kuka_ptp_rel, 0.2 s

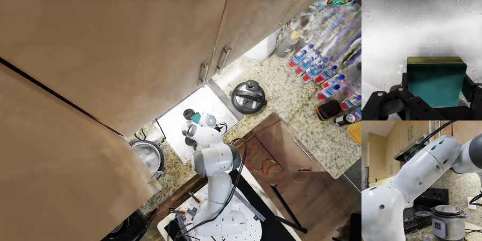R joints -36 48 3 -118 31 173 -52, 464 -334 23, 14 -3 -99, 20 98 0, 66. Camera 300 -9 1690, 17 -14 -98, -64 -77 0

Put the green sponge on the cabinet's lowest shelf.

PTP_REL {A1 5.38, A2 -8.25, A3 -4.42, A4 -6.19, A5 -0.64, A6 -3.46, A7 4.52}
GRIP(25.3)
